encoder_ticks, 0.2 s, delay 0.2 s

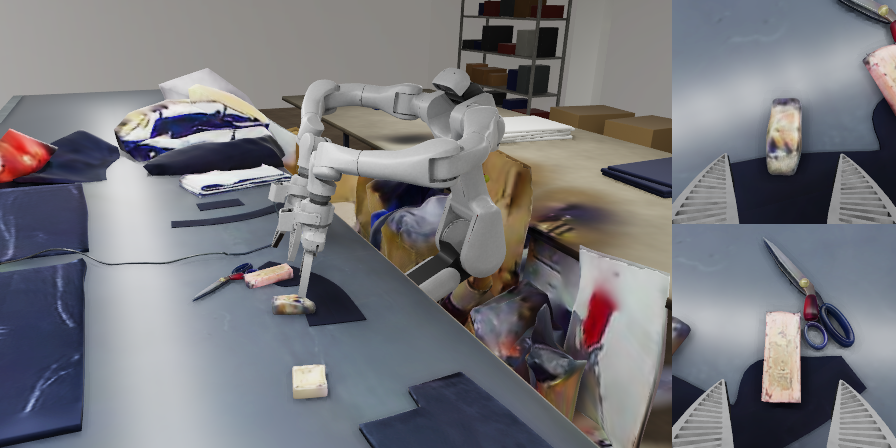R joints 27 -43 -110 -113 151 -18 -63, 525 -60 89, 34 7 -94, 13 -99 -3, 119. L joints -12 51 86 -94 -147 62 63, 531 174 88, 17 -7 -98, -31 -95 1, 119. Camera 945 1637 812, -31 -89 -34, -94 33 0
2351,1557,802,757,3762,1840,1328,119,1912,2624,3026,979,378,2754,2768,119

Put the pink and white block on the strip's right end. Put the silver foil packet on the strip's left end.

2403,1623,749,796,3807,1873,1339,119,1852,2588,3093,1018,352,2739,2758,119
